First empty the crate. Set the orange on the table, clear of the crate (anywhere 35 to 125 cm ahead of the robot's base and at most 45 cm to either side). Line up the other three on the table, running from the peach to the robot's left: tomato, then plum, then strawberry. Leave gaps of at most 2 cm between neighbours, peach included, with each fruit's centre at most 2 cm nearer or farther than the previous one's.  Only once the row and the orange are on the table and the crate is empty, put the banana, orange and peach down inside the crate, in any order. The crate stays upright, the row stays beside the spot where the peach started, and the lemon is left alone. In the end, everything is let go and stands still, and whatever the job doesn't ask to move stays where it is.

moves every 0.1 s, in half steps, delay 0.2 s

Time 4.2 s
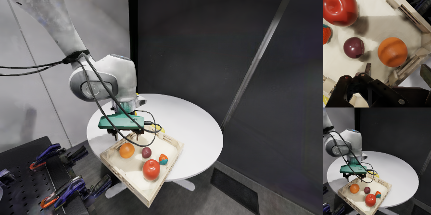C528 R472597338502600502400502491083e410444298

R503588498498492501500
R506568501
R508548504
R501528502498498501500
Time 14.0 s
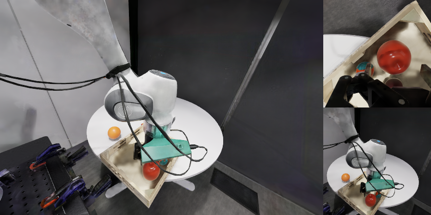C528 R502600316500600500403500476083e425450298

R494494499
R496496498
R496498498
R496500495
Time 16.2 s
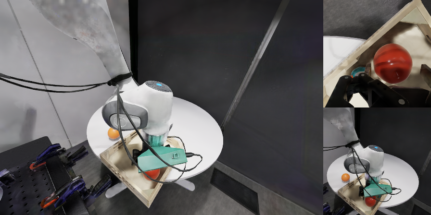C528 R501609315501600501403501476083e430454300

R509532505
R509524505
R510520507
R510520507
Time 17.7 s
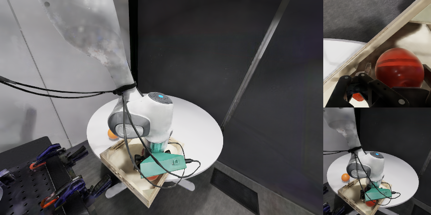C528 R502615315500600500403500476083e435459302

R497496500
R497496500
R497496500
R497496500
R497496500
R497496500
R497496500
R497496500
R497496500
R497496500
R496496498
R496498498
R496498498
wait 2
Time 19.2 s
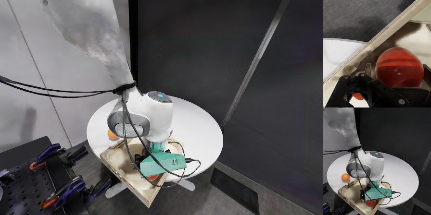C528 R502615316500600501403500476083e434458302

hold
hold
R500502500498500501460
R500502500498500501460
R500504500498500501460
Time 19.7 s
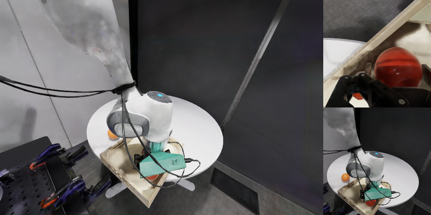C528 R502615315500600501403500476082e434458302

R500504500498500501460
R500508500498500501460
R500508500498500501460
R496490498498500504460
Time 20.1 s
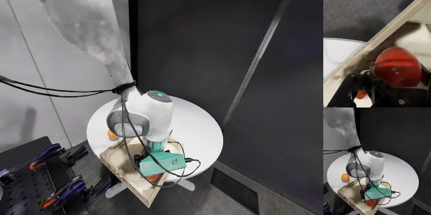C528 R502614316500600501403500476071e434458302

R492470496
R486430505
R481392517
R465370550
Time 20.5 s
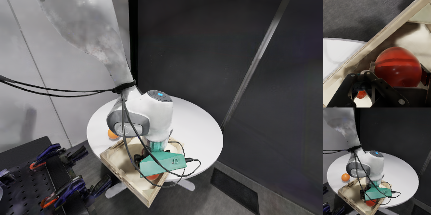C528 R502612315500600501403500476071e431456301

R450360579
R432382611
R421406627
R415438636
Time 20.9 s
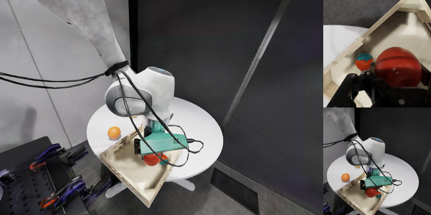C528 R499594326500600501403500476071e421448299

R417462638496502501490
R419482638
R422494638
R428500642494502499490
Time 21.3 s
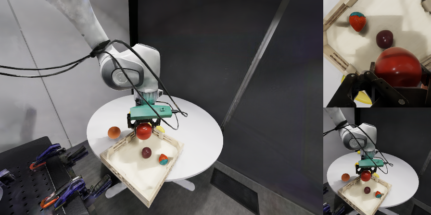C528 R486586348500600503403501475071e411444299

R434504644494502499490
R440510648493502500490
R441518649493502500490
R443524652491502502490
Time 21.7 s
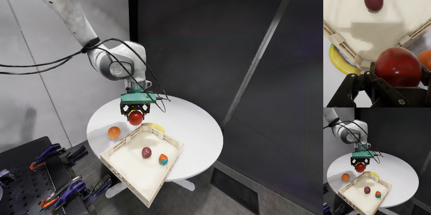C528 R472584370500600504403501475071e408445304

R443526655491502502490
R444528657490502500490
R445528658492502499490
R445530661492502499490
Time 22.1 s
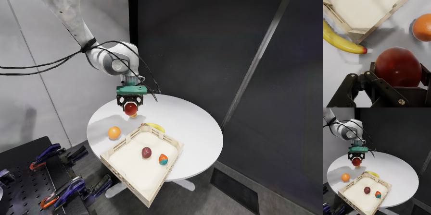C528 R461585392499600504403500475071e406449313

R445532661492502499490
R447546660492504499490
R449560660493504498490
R461588639492502496490
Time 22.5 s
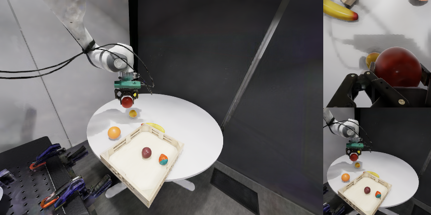C528 R451586412499600504403500475071e406455323

R472612618494502495490
R491626577494502495490
R505632549495502496490
R516614531496502495490
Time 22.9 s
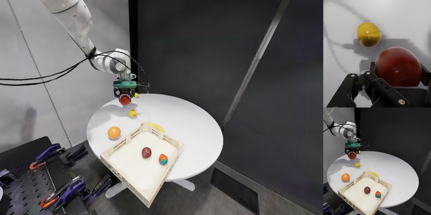C528 R441596431498600503403499475071e405466335

R518596524
R514574522
R513558520
R511546514498502497490
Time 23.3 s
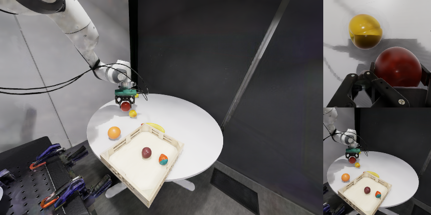C528 R442609432499600502403499475071e406475341

R507542509
R506534508
R506530508
R507524509
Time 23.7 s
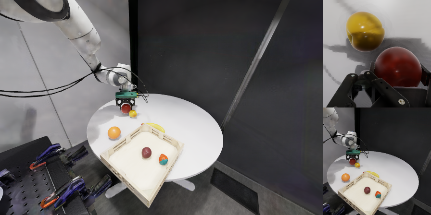C528 R442613433499600501403499475071e407478343

R507522509
R507522509
R507522509
R507522509
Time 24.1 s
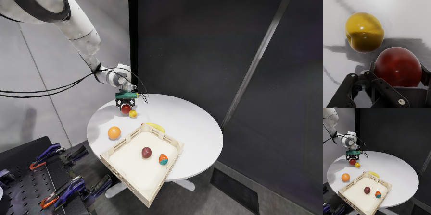C528 R442613433499600501403499476071e407479343

R505518509
R502510506
R501508502
R500508497
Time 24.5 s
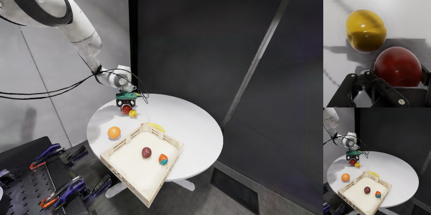C528 R443615434500600501403500476071e407480344

R500508497
R499508496
R499506496498500501514
R499506496498500501513
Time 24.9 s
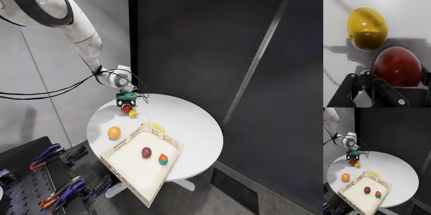C528 R443615434500600501403500476071e408481344

R499506496498500501513
R498502494498500501508
R497480492498500501500
R497460492497500502500
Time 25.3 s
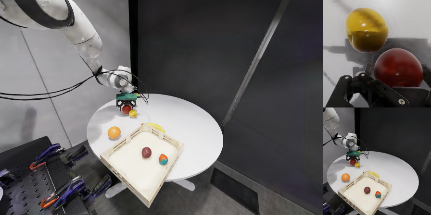C528 R443617434500600500403500477083e408482345

R504424479
R509392463
R527374421496498501500
R541370383496496501500
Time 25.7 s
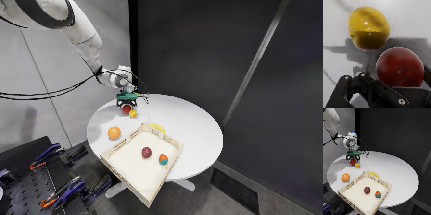C528 R444613435500600501403500477083e408479343

R555392339494494502500
R563416310495492504500
R566444295495492504500
R565462293498492501500
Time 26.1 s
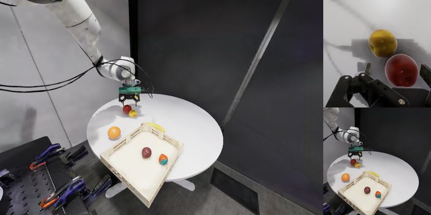C528 R455599422501600501403501477083e410468334

R563474297501490502500
R558480301501490502500
R558480306501490502500
R557480309503492500500
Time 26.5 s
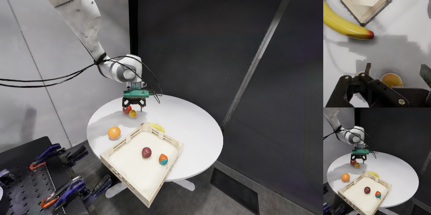C528 R469597395500600499403500474083e414458322

R558480314503492500500
R558480316504492502500
R557482322504492502500
R556484328504492502500
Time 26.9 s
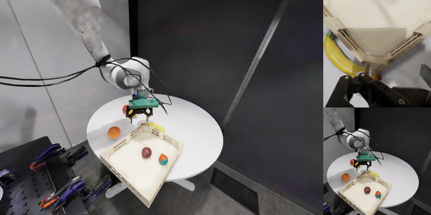C528 R482598369500600498404500471083e418453313

R544494355506494501500
R534504380506496501500
R514510416506496501500
R502516443506496501500
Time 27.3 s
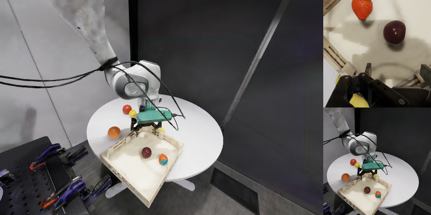C528 R493599346500600498405500469083e422451305

R491510469
R486506485
R485500494
R485496497
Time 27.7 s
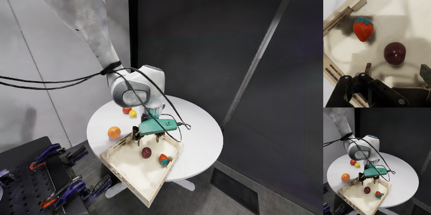C528 R495601339500600499405500468083e424451303

R486496495
R486494495
R489494496
R492490499
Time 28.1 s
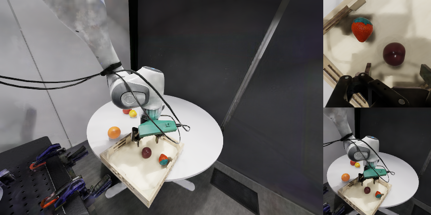C528 R494602339500600500405500468083e424452303

R494490499
R497490500
R499494498
hold
